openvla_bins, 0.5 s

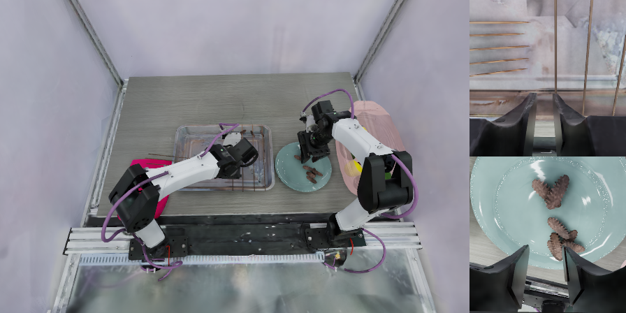R 276 8 967, -15 32 94, 97 -13 20, 41. L -20 56 938, -1 -4 100, 100 3 1, 17. Camera 941, -1 -47 -88

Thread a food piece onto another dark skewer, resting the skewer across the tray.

124 116 149 97 158 179 118 79 114 137 119 153 192 52
